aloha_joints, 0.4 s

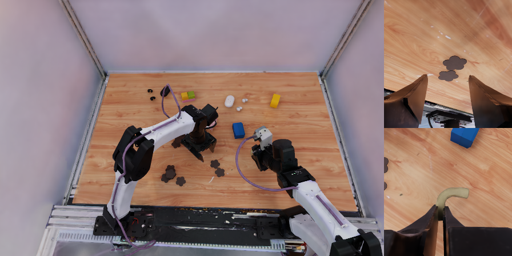R joints 16 51 23 -8 -13 -11, 253 -205 93, 69 42 -59, 53 -85 2, 9. L joints -44 123 99 -63 2 -88, 276 -15 60, 1 -5 -100, 70 -71 5, 53. Camera -144 -19 973, 51 6 -86, 2 -100 -5
[-0.762, 2.145, 1.725, -1.100, 0.027, -1.538, 0.58, 0.271, 0.897, 0.397, -0.144, -0.231, -0.189, 0.10]

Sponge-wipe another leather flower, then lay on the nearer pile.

[-0.905, 2.163, 1.748, -1.124, 0.014, -1.781, 0.58, 0.271, 0.897, 0.397, -0.144, -0.231, -0.189, 0.00]
